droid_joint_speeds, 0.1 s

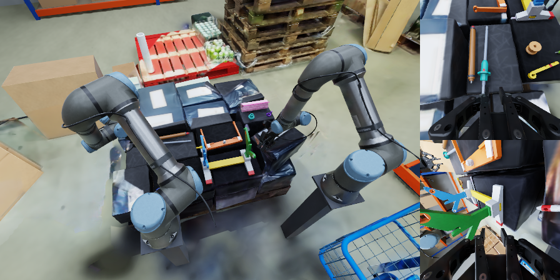R joints -76 -146 -115 -39 146 -10, 390 -212 97, -45 74 -50, -12 -61 -78, 41. L joints -59 -144 -97 -42 69 -234, 607 501 70, -1 -43 -90, -100 4 0, 28. Camera -264 245 1146, 59 -12 -79, -22 -98 -1

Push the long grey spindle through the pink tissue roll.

[0.00, 0.00, 0.00, 0.00, 0.00, 0.00, 0.53, -0.02, 0.01, 0.01, -0.05, -0.01, 0.03, 0.68]
